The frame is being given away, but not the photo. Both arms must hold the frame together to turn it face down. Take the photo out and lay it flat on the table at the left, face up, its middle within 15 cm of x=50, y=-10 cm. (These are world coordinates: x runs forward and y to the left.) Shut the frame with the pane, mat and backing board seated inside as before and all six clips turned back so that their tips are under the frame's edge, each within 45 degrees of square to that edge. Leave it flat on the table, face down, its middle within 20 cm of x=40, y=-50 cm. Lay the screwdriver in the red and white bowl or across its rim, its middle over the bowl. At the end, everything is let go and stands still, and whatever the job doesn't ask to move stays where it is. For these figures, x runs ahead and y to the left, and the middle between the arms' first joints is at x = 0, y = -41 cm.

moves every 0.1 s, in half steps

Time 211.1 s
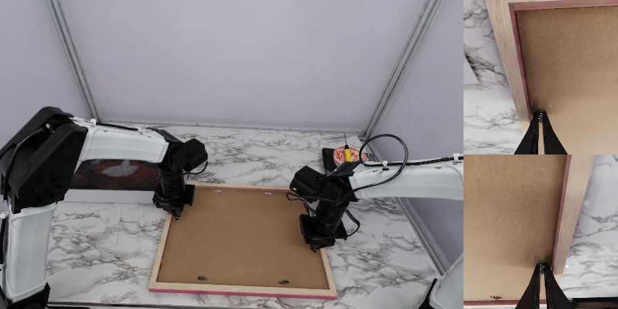C541 R560659341501600499600499499007 L467659363500600500600500495007

R496506497498364501494 L499506498499634503493
R496506497496342502494 L501506497499658503493
R496506495496330502494 L501506497498670501493
R496506497496324502494 L501506497498676501493
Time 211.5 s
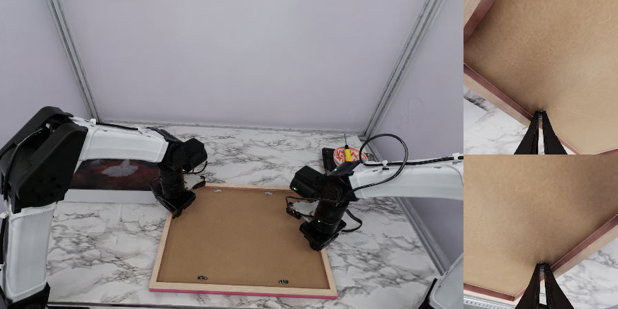C541 R561659341502600499582499558007 L467659364499600500578501437007

R496506495496322502494 L500506496498678501493
R496506497497318504494 L502506495498682501493
R496508495497360504494 L501508493498640501493
R495506494497406504494 L501506493498594501493
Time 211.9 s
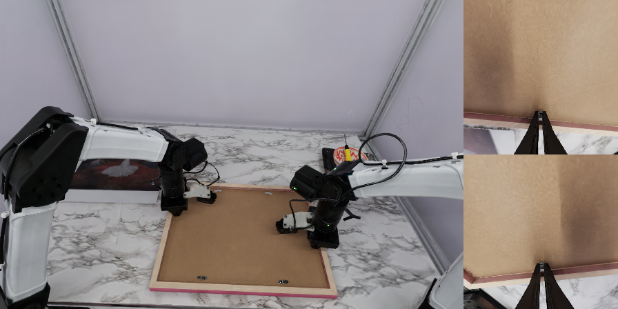C541 R561659341503600500515500599007 L467659364499600500509500400007

R494506492497448504514 L501506493497552499514
R494506492497472504509 L501506493497530499508
R493506490497484504508 L501506493497518499507
R495506494499490503500 L498506483494510501500
